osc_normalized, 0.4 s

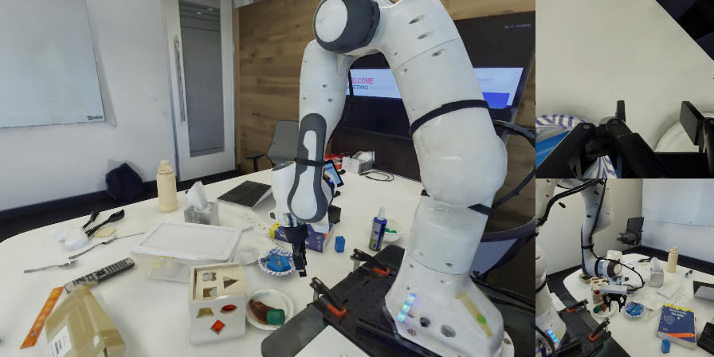R 334 -14 100, -21 -15 -97, -62 78 1, 53. Camera -99 561 659, 68 -64 -34, -67 -74 3

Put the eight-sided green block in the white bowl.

[-0.073, 0.351, -0.001, -0.034, 0.029, -0.113, -0.22]
